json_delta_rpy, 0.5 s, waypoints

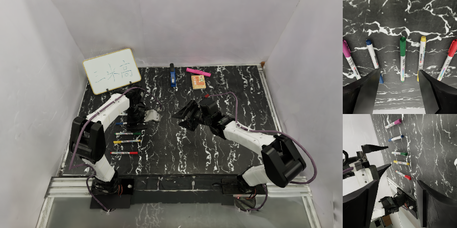R 281 -8 148, 51 69 -51, -22 -47 -85, 60. L 282 210 82, -3 -15 -99, -100 -1 3, 60. Camera -170 0 954, 51 3 -86, 0 -100 -3

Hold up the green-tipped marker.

{"left": {"position": {"x": 0.0, "y": -1.5, "z": 18.4}, "rotation": {"roll": -0.9, "pitch": -1.4, "yaw": 0.0}}}
